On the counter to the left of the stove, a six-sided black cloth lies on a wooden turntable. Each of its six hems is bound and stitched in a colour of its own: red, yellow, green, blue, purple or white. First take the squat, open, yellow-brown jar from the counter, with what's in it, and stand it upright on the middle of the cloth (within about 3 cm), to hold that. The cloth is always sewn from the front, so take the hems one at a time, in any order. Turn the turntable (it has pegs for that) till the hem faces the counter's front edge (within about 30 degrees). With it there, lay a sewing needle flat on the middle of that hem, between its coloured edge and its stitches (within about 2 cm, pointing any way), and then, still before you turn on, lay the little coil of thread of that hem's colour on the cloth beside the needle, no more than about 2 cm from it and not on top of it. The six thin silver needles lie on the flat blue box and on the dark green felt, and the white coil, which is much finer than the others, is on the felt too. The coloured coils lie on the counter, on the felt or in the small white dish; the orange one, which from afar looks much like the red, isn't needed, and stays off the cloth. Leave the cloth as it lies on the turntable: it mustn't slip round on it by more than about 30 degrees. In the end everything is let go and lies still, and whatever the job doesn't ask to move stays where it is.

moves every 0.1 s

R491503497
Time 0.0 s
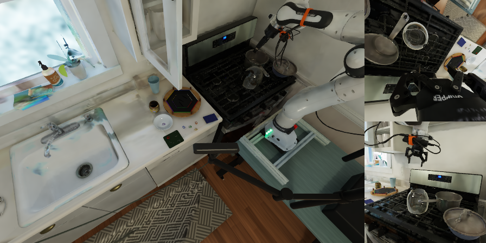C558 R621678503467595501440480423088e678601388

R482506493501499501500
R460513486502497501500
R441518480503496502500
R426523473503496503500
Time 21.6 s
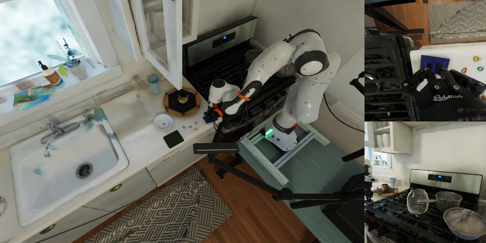C558 R550759424502600500411502454024e626608406

R498503499
R499503499
R501503500
R501503500
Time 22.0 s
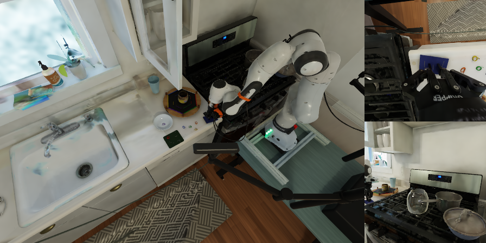C558 R549759424500600501411500454024e626608406

R501503500
R501503500
R501503500
R501503500
R501503500
R501503500
R501503500499500500476
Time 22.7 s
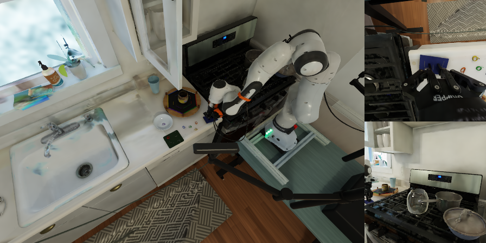C558 R549759424500600501411500454023e626608405

R501503500499500500476
R502503500499500499479
R502503500499500499488
R502503500
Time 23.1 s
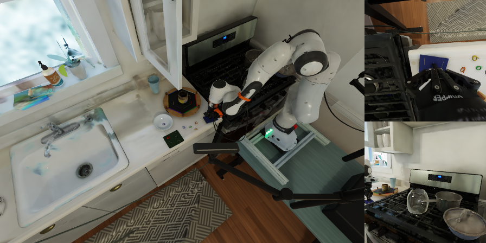C558 R549759424500600501411500454001e626608405

R502503500
R502503500
R502503500
R502503500
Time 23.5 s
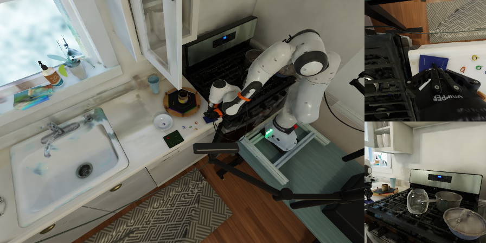C558 R549759424500600501411500454001e626608406

R502503500
R502503500
R502503500
R500492501
R497482502
R474474514500497499500
R451466525500496499500
R431467536500495500500
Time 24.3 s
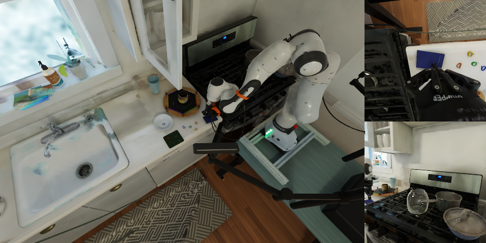C558 R546756426500600500411500454001e626608406

R421475542500494500500
R423486542499494499500
R427495539499494498500
R438498532499495498500
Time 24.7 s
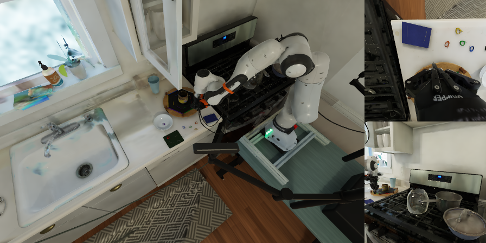C558 R524751438499600501414499449001e616615409

R447498526499496498500
R459495518499497498500
R468492514
R479492509
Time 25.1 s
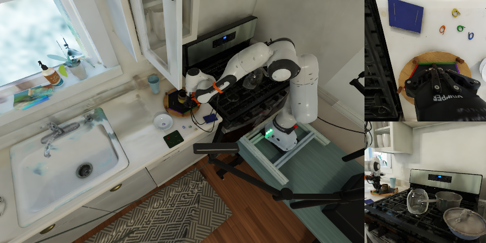C558 R513753443500600501415501447001e607622412

R486493507
R492492505
R495490504
R496489504
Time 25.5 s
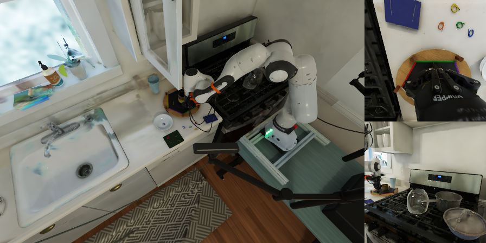C558 R511754444500600501415501447001e606623412

R496489503
R496489503
R496490503
R497492501
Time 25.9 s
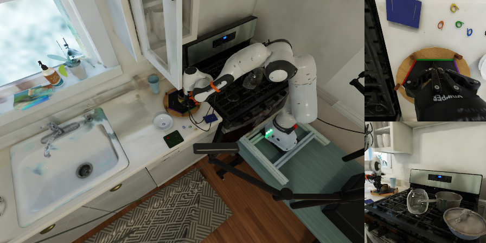C558 R510752445501600500415501447001e606623413

R499495500
R500498499
R501499498
R502499498
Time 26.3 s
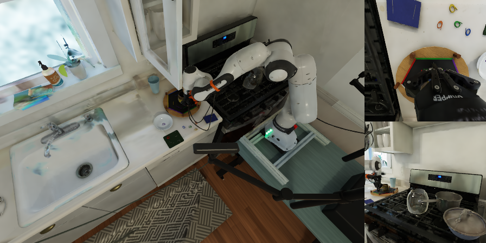C558 R510752445501600500416501446001e606623413

R502499499
R502499500
R502499500
R502499500
R502499500
R502499500
R502499500
R503501501
R503503501
R503505501
R502505501
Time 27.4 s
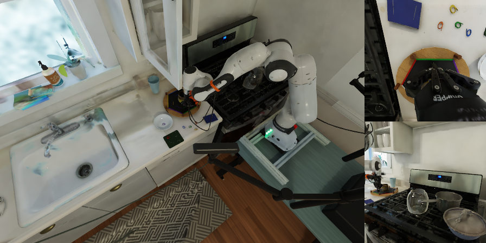C558 R511752444501600500416501446001e606623413

R500505501500500501514
R499505501501500501510
R498504502501500501508
R498504502
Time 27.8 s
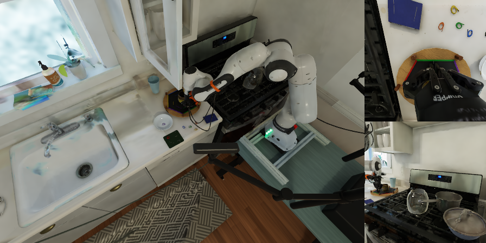C558 R511753444502600499416501447012e606623413

R497494497501496502500
R498484492501491502500
R498479473501476502517
R501476455501463501517
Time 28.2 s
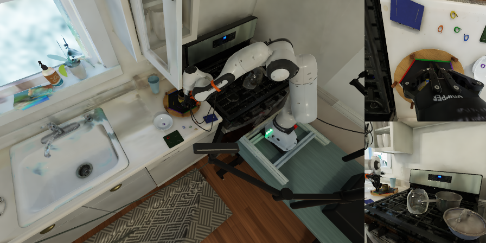C558 R510750441500600499423499436018e607622412

R504482444501453500525
R507488441502448500517
R508498444502445500511
R509505447503444500500
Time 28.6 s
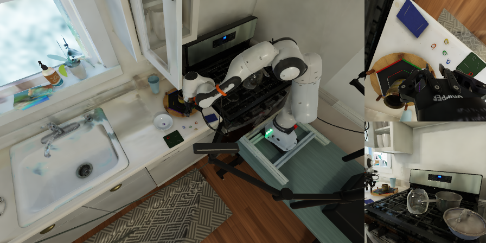C558 R510746424501600498457498410039e610619409

R507514454503448501500
R504520459502453502500
R500525471502462503500
R497528481502470503500
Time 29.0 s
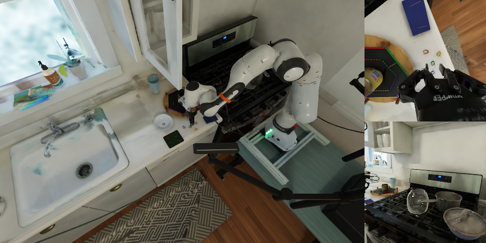C558 R513750408503600498508498400041e610618407

R494528492502479503500
R493526498502486503500
R491521501502491503500
R491517502502495503500
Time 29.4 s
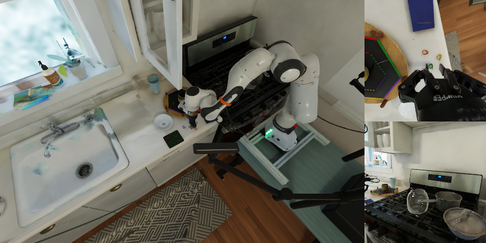C558 R514756406503600499521498402041e608620408

R491513502502497503500
R490511502502497503500
R490511502502498503500
R490511502502498503500
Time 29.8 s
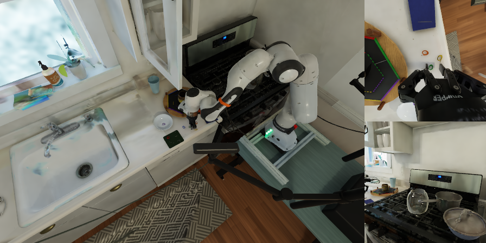C558 R514758406503600499522498403041e607621408

R490511502502498503500
R490512502502498503500
R490510502502498503500
R489509503502498503500
